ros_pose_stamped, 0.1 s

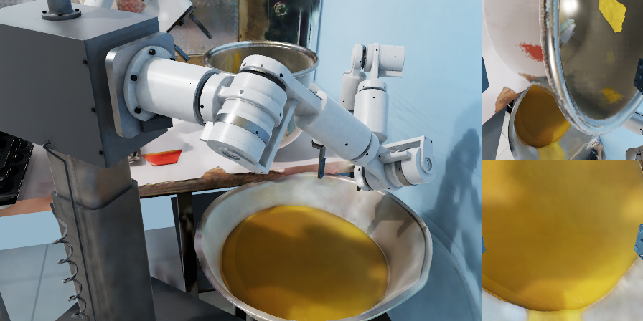R 405 -425 103, -1 1 -100, -3 -100 -1, 94. L 548 103 327, 26 -64 -72, 25 -68 69, 94. Camera -578 -712 741, 74 44 -51, 51 -86 0
right_pose: {position: {x: 0.4052, y: -0.4248, z: 0.1031}, orientation: {x: -1.000, y: 0.012, z: 0.005, w: 0.006}}
right_gripper: {position: 0.0940}
left_pose: {position: {x: 0.5479, y: 0.1030, z: 0.3273}, orientation: {x: 0.912, y: 0.167, z: 0.076, w: 0.366}}
left_gripper: {position: 0.0940}

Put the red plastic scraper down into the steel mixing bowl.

right_pose: {position: {x: 0.4051, y: -0.4248, z: 0.1030}, orientation: {x: -1.000, y: 0.012, z: 0.005, w: 0.006}}
left_pose: {position: {x: 0.5500, y: 0.0973, z: 0.3301}, orientation: {x: 0.907, y: 0.178, z: 0.074, w: 0.376}}
